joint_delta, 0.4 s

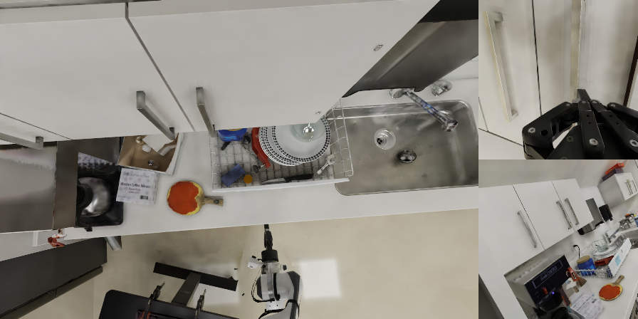R joints -63 69 19 -94 99 134 -77, 582 -341 -101, 89 23 -38, 37 8 92, 0. Camera 670 -182 1167, 16 3 -99, 19 -98 1

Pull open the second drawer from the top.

R487458489444490501489499
